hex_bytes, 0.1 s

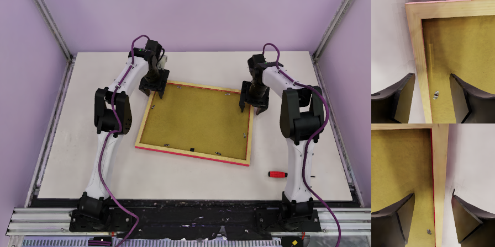R 250 941 608, 1 98 17, 98 3 -21, 54. L -141 935 690, 8 96 26, 97 -2 -23, 53. Camera 968, -1 86 50, 100 1 0

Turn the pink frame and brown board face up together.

8008008008008008006227F87FE80B8047F780160C
